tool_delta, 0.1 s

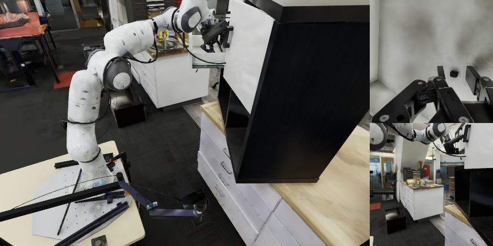R 185 392 1079, 48 84 26, -80 54 -26, 34. Camera 843, 1 64 77, 100 -2 0

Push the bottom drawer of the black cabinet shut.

R492469433508500520501
